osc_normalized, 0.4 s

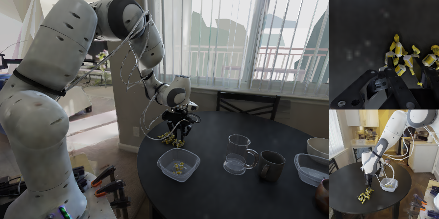R 584 146 50, 0 2 -100, -50 87 2, 34. Camera 46 -496 584, 52 76 -40, 82 -57 0

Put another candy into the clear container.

[-0.012, -0.008, -0.005, 0.000, 0.000, 0.000, 0.24]
